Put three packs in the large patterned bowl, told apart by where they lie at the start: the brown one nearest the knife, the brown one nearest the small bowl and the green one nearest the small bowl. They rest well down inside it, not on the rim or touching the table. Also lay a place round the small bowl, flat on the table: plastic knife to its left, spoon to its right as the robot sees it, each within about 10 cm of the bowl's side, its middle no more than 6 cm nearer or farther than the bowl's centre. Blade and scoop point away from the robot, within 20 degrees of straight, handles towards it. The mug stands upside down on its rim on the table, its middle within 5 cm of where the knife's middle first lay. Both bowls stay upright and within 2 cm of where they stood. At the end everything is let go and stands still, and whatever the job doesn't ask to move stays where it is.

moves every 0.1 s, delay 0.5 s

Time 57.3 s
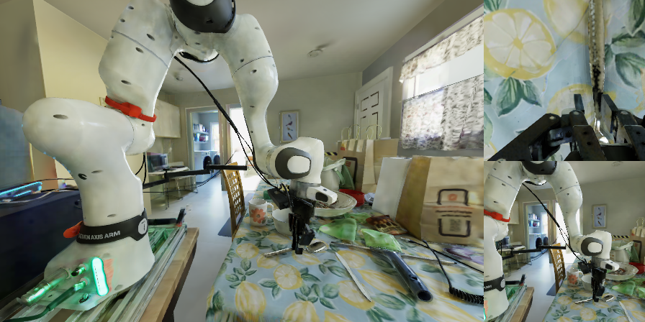C505 R539585368486599498492501600024e477430345

R508468499501493500500
R512474496502488501500
R516481493502484501500
R518490493503482501521
R518496493503482501521
R519500493502475501519
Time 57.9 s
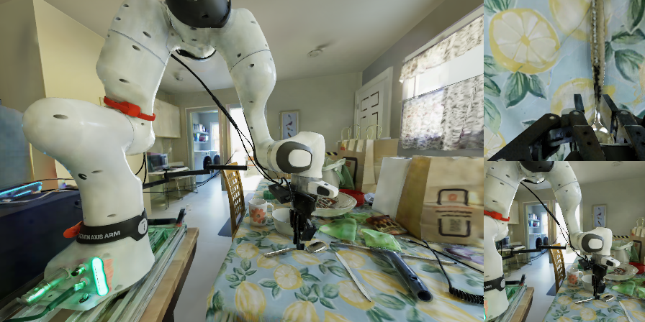C505 R540580367487599497491502600024e474428345

R522502492502469500509
R527503490503464500500
R532505488503461501500
R535507485503459501500
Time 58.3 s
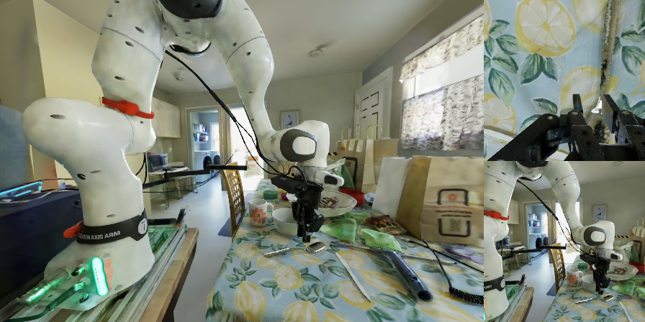C505 R543573365487599495479502598027e471425344

R537509485503458501500
R535511488503461501500
R532511490503464501500
R531512492503467501500
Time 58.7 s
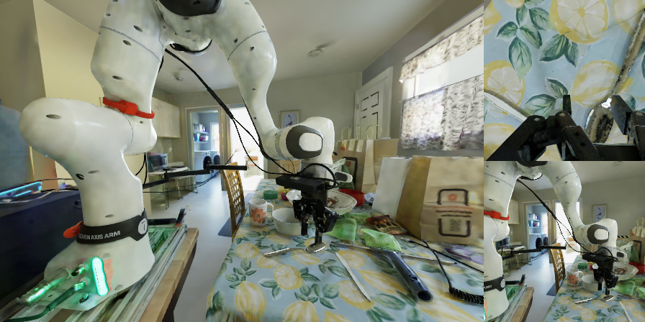C505 R547571361489599492453502588046e471425342

R530513493503470501500
R531515493503471500500
R531517493503471500500
R527516496504476500500
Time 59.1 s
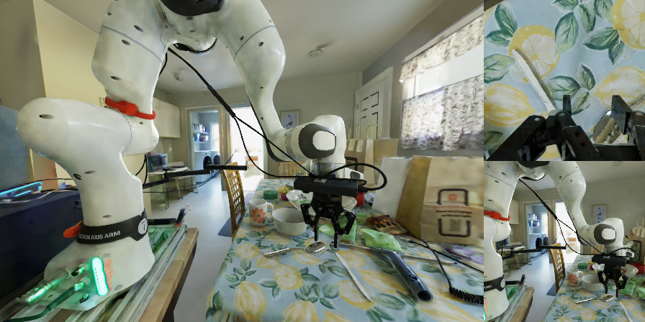C505 R555571354493599489422501562046e474427339

R524516499504481500500
R519513503504488499500
R516511506504492499500
R513509508504495499500
